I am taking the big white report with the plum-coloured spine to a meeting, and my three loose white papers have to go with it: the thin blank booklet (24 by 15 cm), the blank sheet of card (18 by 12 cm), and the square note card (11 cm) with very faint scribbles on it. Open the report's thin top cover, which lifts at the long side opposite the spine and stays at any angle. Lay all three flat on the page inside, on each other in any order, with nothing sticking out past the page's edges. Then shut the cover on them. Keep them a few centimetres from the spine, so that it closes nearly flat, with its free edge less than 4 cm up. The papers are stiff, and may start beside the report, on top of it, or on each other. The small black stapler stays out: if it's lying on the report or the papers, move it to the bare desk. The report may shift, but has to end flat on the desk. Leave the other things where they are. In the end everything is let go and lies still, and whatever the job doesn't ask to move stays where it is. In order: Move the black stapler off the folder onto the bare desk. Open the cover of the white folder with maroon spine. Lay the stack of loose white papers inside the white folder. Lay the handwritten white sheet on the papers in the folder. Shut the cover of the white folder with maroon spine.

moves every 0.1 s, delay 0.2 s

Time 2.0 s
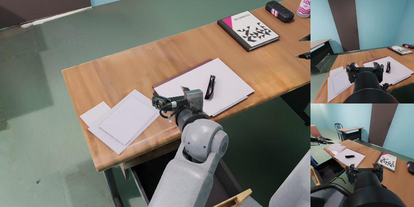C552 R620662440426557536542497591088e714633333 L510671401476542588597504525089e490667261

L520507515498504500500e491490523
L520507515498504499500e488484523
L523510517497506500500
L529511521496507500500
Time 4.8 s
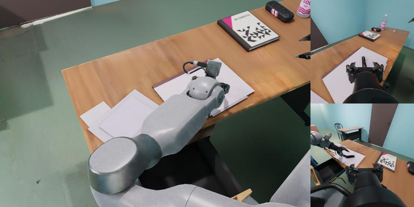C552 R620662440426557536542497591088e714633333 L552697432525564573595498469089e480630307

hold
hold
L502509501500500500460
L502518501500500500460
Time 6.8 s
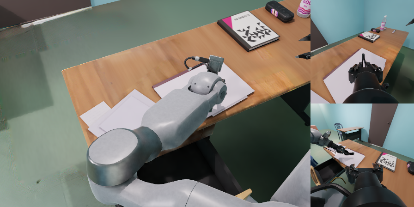C552 R620662440426557536542497591088e714633333 L553693432525565572595498468022e480625308

L499496502
L499496502
L499497502
L500498501
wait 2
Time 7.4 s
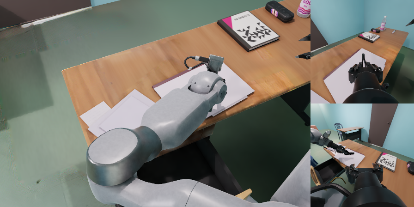C552 R620662440426557536542497591088e714633333 L552693432525564572595498468022e479625308

hold
L487498507500499500490
L473496514500498500490
L474497512
L474498512e499486501
L473499514500499500490e499484502
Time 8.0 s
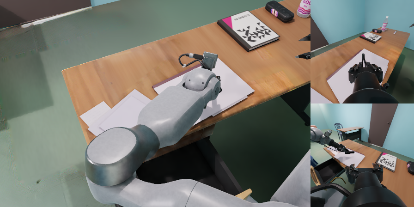C552 R620662440426557536542497591088e714633333 L545692435524564573595498470022e479623308

L465499517500497501490
L467501516
L467502517500498501490
L466502517
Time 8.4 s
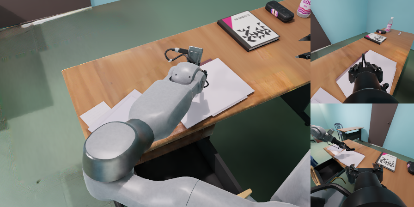C552 R620662440426557536542497591088e714633333 L535691441523564573596498471022e479619308

L469503516
L467504517500498500490
L467505517
L468506516500498501490e505496509
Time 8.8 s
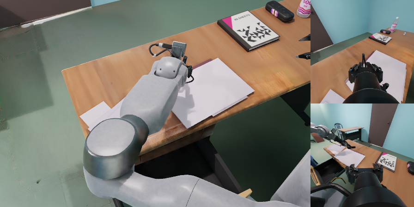C552 R620662440426557536542497591088e714633333 L522692447521564574596498474022e479618309

L467508516e506497511
L468508516499498501490
L468512516500497501490
L472516514500497500490
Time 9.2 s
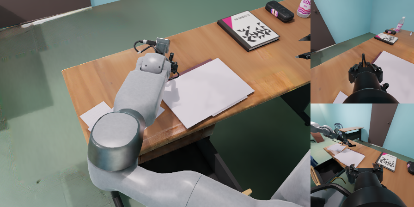C552 R620662440426557536542497591088e714633333 L511693453520564574597498475022e481618312

L476519510
L483514507499498500490
L490514505
L497516503
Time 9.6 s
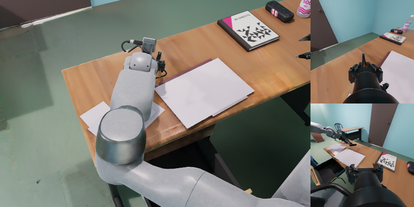C552 R620662440426557536542497591088e714633333 L499698458517564575598499479022e484620316

L498517501499499500490
L499514500
L500512500
L500511500
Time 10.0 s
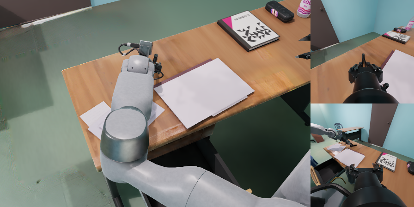C552 R620662440426557536542497591088e714633333 L497702459516564575598498481022e485623318

L500511500e502512500
L500511501e502512500
L501508501
L502505501
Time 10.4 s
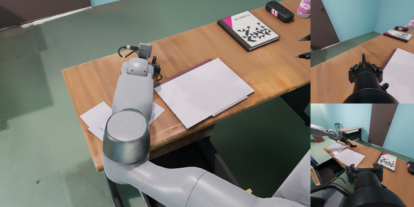C552 R620662440426557536542497591088e714633333 L496706459515564575598499481022e486625318

L502502500
L503502500
L503502500
L503502500
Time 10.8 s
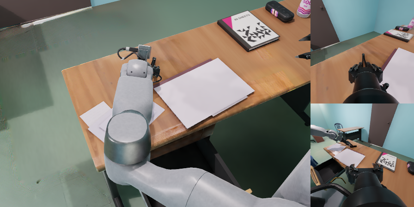C552 R620662440426557536542497591088e714633333 L496706460515564575598499481022e486627318

L503501500
L502501500
hold
hold
hold
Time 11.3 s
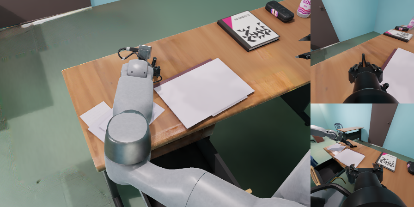C552 R620662440426557536542497591088e714633333 L496706460516564575598498481022e486627318

hold
L500501499500499500540
L500502499500499500540
L500495499500500500540
L497487500500500500540
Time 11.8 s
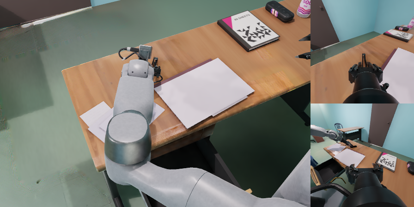C552 R620662440426557536542497591088e714633333 L497707460516564575598498481048e486627318

L496474497501499500527
L496465493501499501516
L500472491502503506500
L505482492504506510500
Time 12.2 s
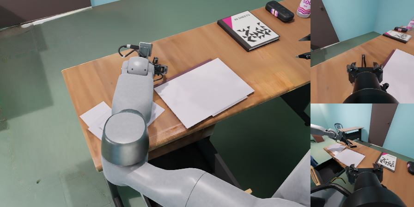C552 R620662440426557536542497591088e714633333 L496700458515565575598498481087e484624316

L512492484505509513500
L516494477505510515500
L521493473505509514500e487493476
L525493471505509513500e488495476
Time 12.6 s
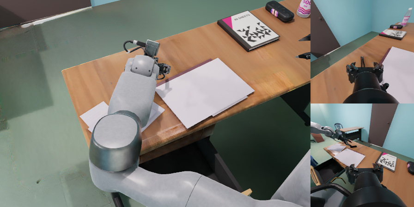C552 R620662440426557536542497591088e714633333 L500695453512562577594517471087e480619310

L520495478503506509500
L520496477503506509500
L520494474504507511500
L520497473503507509500
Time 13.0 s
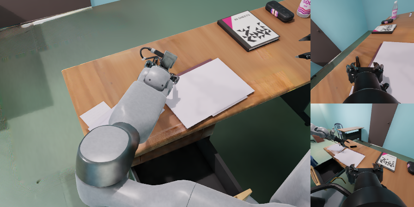C552 R620662440426557536542497591088e714633333 L508693443510560580587533464087e476616302

L522497473503507509500
L521496472504507511500
L521498472504506510500e495499484
L522499472504506510500e495500485
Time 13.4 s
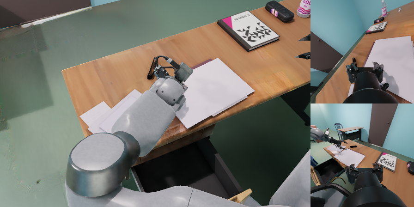C552 R620662440426557536542497591088e714633333 L516692433510557581577548457087e474613297

L524500470504507510500
L522500473503507509500
L520500474503507510500
L521500472504507512500
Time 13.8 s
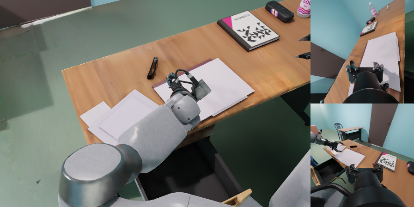C552 R620662440426557536542497591088e714633333 L525691422510554583565560454087e472612293

L518501476503506509500
L518502476503507510500
L518501475505508514500
L521505472505510515500
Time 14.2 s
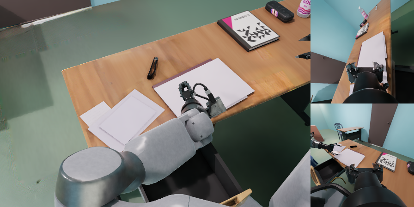C552 R620662440426557536542497591088e714633333 L532691414509551585550572452087e472610291

L521506474505510514500e504486511
L512504485503506508500e504486511
L511504487502507509500
L509503488504508512500
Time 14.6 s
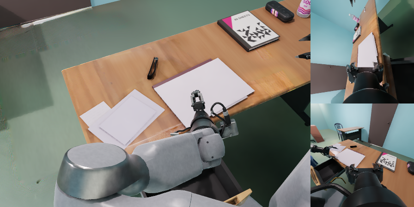C552 R620662440426557536542497591088e714633333 L540694405510548587531582451087e473607294

L508504490503506509500
L506505492503506509500e507489517
L506504493505507511500e509486521
L505505493503506510500
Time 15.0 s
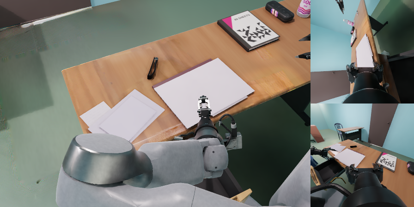C552 R620662440426557536542497591088e714633333 L542695401512545589514588454087e475604298

L502506495501504506500
L502504498502503504500
L501506498502502504500
L502508497502502504500e508496515
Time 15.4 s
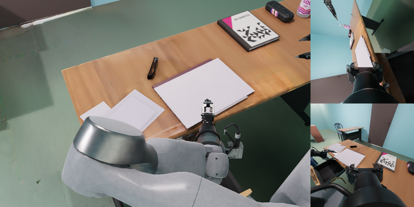C552 R620662440426557536542497591088e714633333 L544697400513543589502590456087e477602304

L502507497501503504500e509494517
L501505498501502503500
hold
hold
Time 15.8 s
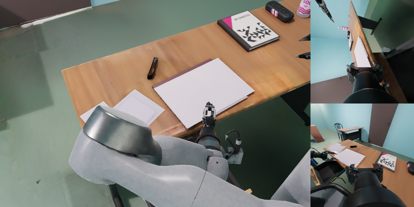C552 R620662440426557536542497591088e714633333 L545700399514542590496591458087e479601308

hold
hold
L498498503
L495498506
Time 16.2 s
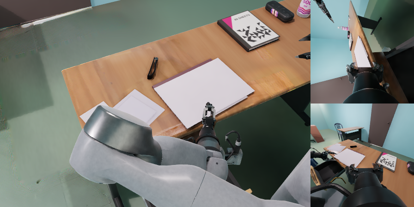C552 R620662440426557536542497591088e714633333 L545700399513542590496591458087e479601308

L493498508
L494498509e504491505
L496498507e504492506
L496498505
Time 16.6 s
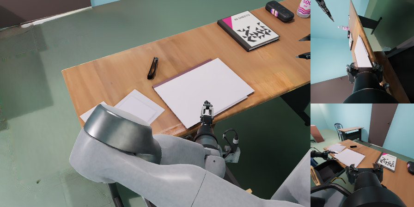C552 R620662440426557536542497591088e714633333 L543700401514542590496591458087e480600309

L497496503
L498493502
L499482503
L499473504500501500500
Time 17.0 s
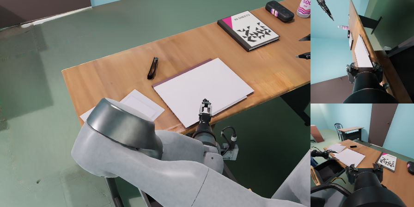C552 R620662440426557536542497591088e714633333 L542699402514542590496591458087e481597309

L497459508
L494449511501501500500
L491442518
L488443523501501500500
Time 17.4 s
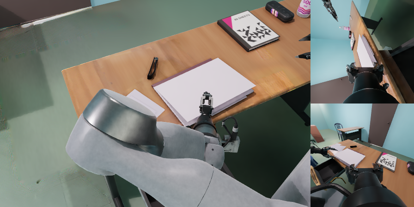C552 R620662440426557536542497591088e714633333 L542686404515543589495590457087e482586305

L484445528504502500500
L479447533507501500500
L474455537509501499500
L473458539511501498500
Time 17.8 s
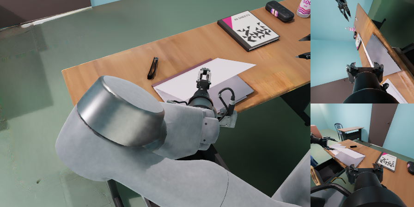C552 R620662440426557536542497591088e714633333 L536666414518540590495592460087e484573297

L472469536510500499500
L475478533508500499500
L479485528507500498500e493515504
L488490518505500499500e494512502
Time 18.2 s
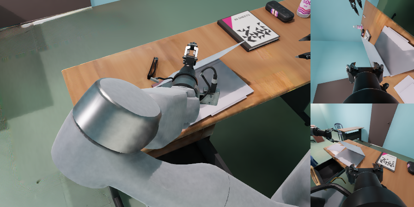C552 R620662440426557536542497591088e714633333 L528655426520529593496596471087e483573295

L489494514504500499500
L489494516504500499500
L488495516504500499500
L495496510
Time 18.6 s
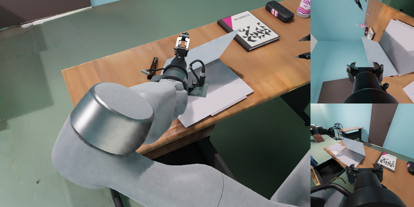C552 R620662440426557536542497591088e714633333 L522651434521522595497598478087e482577297

L503491495
L512484484
L509486487
L503493496
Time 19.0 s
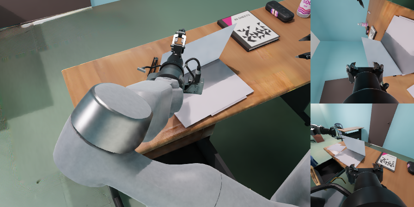C552 R620662440426557536542497591088e714633333 L523648433522520596497598480087e482577297

L499498500
L498498500
L498498500
L499498500
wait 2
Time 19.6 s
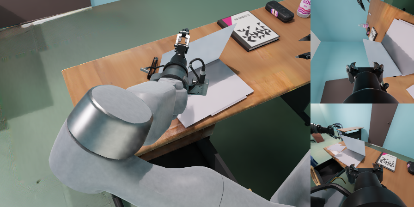C552 R620662440426557536542497591088e714633333 L524647432522520596497598480087e482576295

hold
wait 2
Le493511493
Le486522487
Le483530485
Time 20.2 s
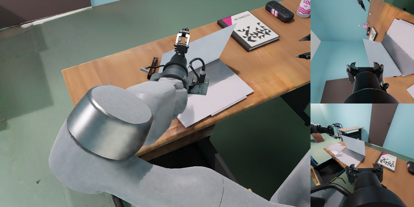C552 R620662440426557536542497591088e714633333 L523646432522520596497598480087e480578294

Le484533484
Le484536483
L497499500e485539482
L496499500e486542481
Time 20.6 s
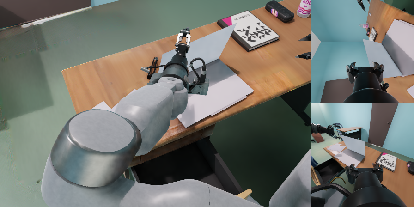C552 R620662440426557536542497591088e714633333 L524647432522520595497598480087e476587289

L495499500e487545481
L494499500e489547482
L493499500e491547482
L493499500e494548483
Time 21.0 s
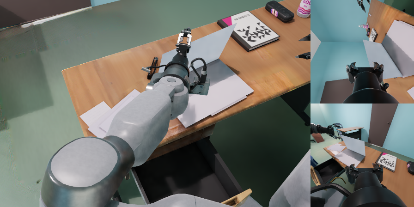C552 R620662440426557536542497591088e714633333 L525647432523520595498598480087e472598285

L493500500e496549484
L493500499e498550485
L492500499e501550486
L493500499e503550488
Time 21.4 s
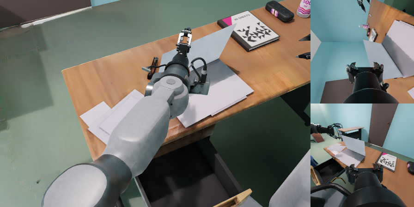C552 R620662440426557536542497591088e714633333 L525647433523520595498598480087e470612281

L494501499e506550490
L493501499e508550490
L493501499e510550492
L493500499e513550493
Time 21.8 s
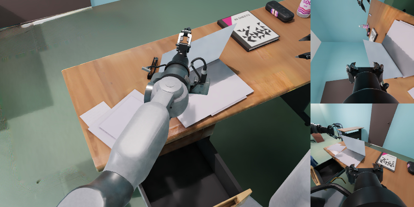C552 R620662440426557536542497591088e714633333 L525646433523520595497598481087e471628278

L495501500e515550496
L495501500e518549497
L494502499e520549498
L492502499e522547498
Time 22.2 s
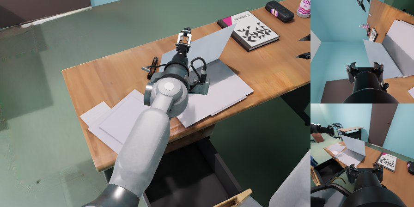C552 R620662440426557536542497591088e714633333 L525646433523519595497598481087e475642277

L493502499e524546500
L493502499e526545502
L493502499e526541502
L493502499
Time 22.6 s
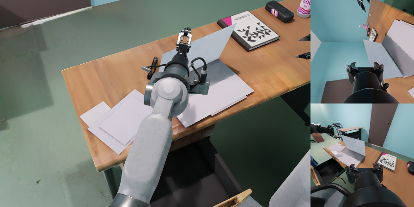C552 R620662440426557536542497591088e714633333 L525646433523519595497598481087e481655277

L494502499
L495503499
L497502499
L498501500
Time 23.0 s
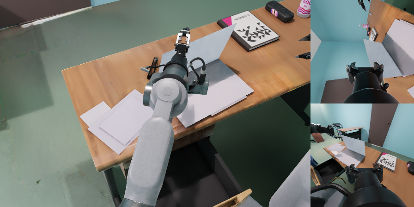C552 R620662440426557536542497591088e714633333 L524646432522519596498598481087e485661278

hold
hold
hold
hold
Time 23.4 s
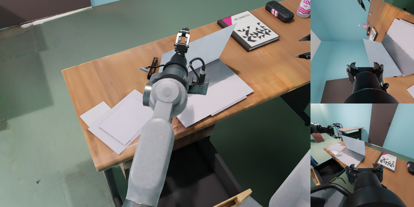C552 R620662440426557536542497591088e714633333 L523646432522520596497598480087e486663278

hold
hold
L491502488499500500460
L483503475498500500460
L482503478498499500460
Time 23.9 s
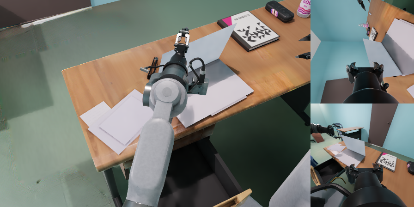C552 R620662440426557536542497591088e714633333 L523647431522520595497598480079e486662276

L481505482497498501471
L476509480494498501483
L469511478493497501492
L469512484493497501500
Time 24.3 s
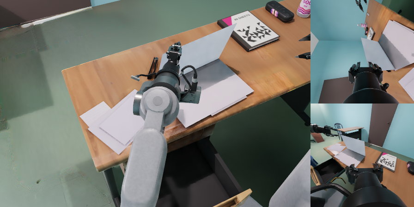C552 R620662440426557536542497591088e714633333 L516649424521524595497597476035e484661268

L469515488493497501500
L466516491493496501500
L466519494493496501500
L467520497493497501500
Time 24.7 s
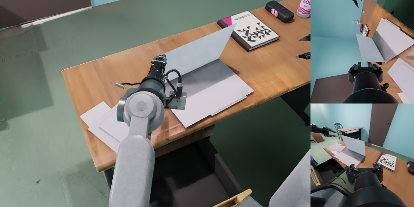C552 R620662440426557536542497591088e714633333 L503656417516535592498593464031e482657262

L468522498493497501500
L468524500492497501500
L470525502492497500500
L471524504493497500500
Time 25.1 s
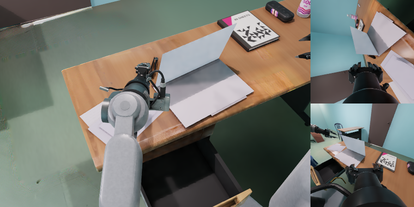C552 R620662440426557536542497591088e714633333 L491665416512545588498589455031e480654262

L474526505493497501500
L475528506492497501500
L476528506492497501500
L476528507492497501500
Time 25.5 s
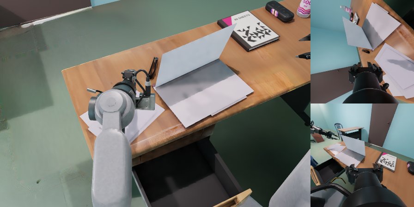C552 R620662440426557536542497591088e714633333 L480676418508554584499584446031e480653266

L478529507492497501500
L479530508492497501500
L481532508490496501500
L484531507490496501500
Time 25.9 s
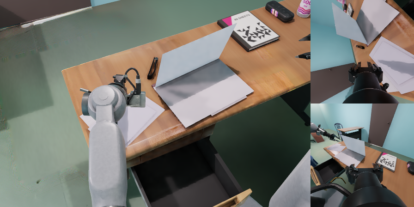C552 R620662440426557536542497591088e714633333 L471688420504563577501577437031e480653273

L488525507491497501500
L489520504493497501500
L493515504496498501500
L495514502496498500500
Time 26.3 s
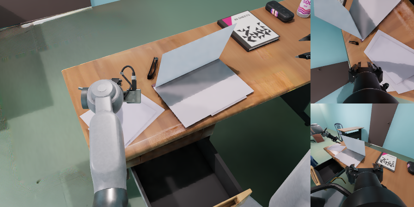C552 R620662440426557536542497591088e714633333 L467698423501572569503569428031e480653280

L497513502497499500500
L498509503498499501500
L498508501
L499507502498500500500
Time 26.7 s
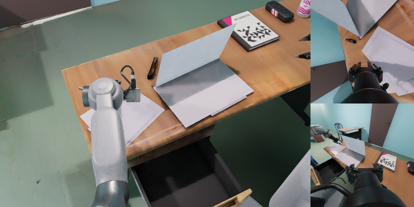C552 R620662440426557536542497591088e714633333 L465704423499575566505566425031e481653285

L498507501
L498507502498499500500
L498506501
L499505500
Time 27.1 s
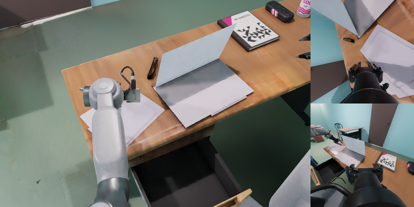C552 R620662440426557536542497591088e714633333 L464706424498577564505564423031e481653286

L499505498
L500505498
L500505498
L500504498
L500504498
L500504498
L500504498
L500504498
L500504498
L500504498
L500504498
L500504498
L501504496
L502503494
L505503489
